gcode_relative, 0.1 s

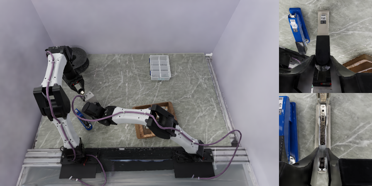R 236 246 61, 60 49 -63, 65 -76 2, 12. L 325 319 163, -7 -6 -100, 65 -76 0, 27. Camera -177 12 962, 51 -2 -86, -2 -100 2

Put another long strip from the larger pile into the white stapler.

T1 G91 G1 X0.0 Y-0.1 Z-0.7 A0.0 B0.0 C0.0 S0.0
T2 G91 G1 X0.0 Y0.0 Z0.0 A0.0 B0.0 C0.0 S15.9
